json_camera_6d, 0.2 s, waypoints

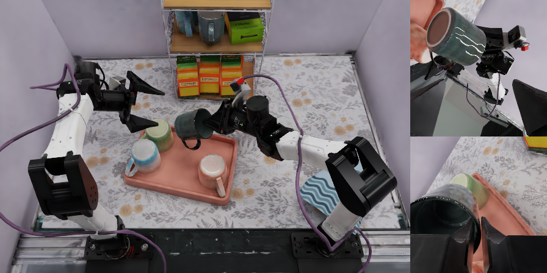R 9 -50 962, -78 -34 52, 60 -19 78, 7. L -136 -79 875, 84 -2 54, 26 -86 -44, 90. Camera 975, -3 -50 -86
{"right": {"position": [0.009, -0.050, 0.962], "rotation": [0.169, -0.919, -0.357, 0.598, -0.192, 0.778], "gripper": 0.007}, "left": {"position": [-0.136, -0.079, 0.875], "rotation": [-0.467, -0.510, 0.722, 0.261, -0.860, -0.438], "gripper": 0.090}}

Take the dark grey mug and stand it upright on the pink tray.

{"right": {"position": [0.007, -0.069, 0.936], "rotation": [0.075, -0.924, -0.375, 0.677, -0.229, 0.699], "gripper": 0.000}, "left": {"position": [-0.158, -0.048, 0.912], "rotation": [-0.494, -0.667, 0.558, 0.545, -0.737, -0.400], "gripper": 0.090}}
